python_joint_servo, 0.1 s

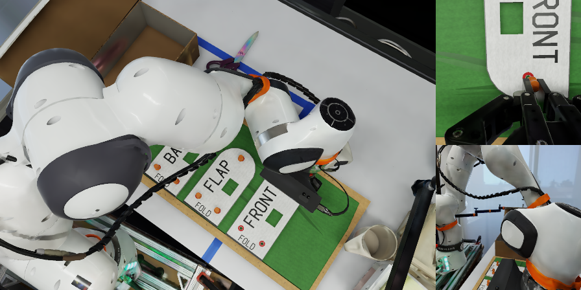R joints -4 23 -36 -128 11 136 -36, 361 -328 63, -23 5 -97, 19 98 1, 12. Camera 142 -297 1051, 22 17 -96, 45 -89 -5
arm.servo_j([-0.063, 0.404, -0.623, -2.241, 0.195, 2.368, -0.634])
arm.gripper.move(0.012)

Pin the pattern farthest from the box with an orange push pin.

arm.servo_j([-0.068, 0.394, -0.619, -2.266, 0.207, 2.410, -0.645])
arm.gripper.move(0.000)
